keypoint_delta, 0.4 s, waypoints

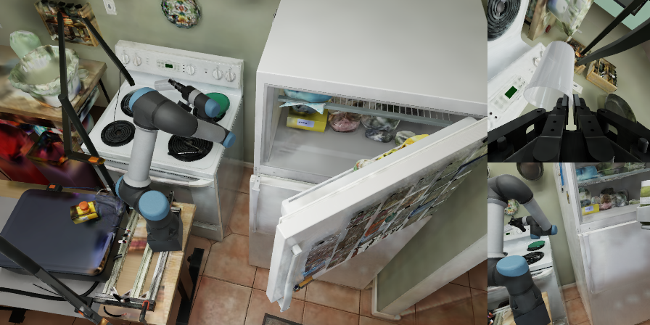R -353 1166 1321, -75 2 66, -37 -84 -39, 6. Camera 1481, 0 81 58, 100 0 0

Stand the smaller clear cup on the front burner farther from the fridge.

R366497544434487375449514359
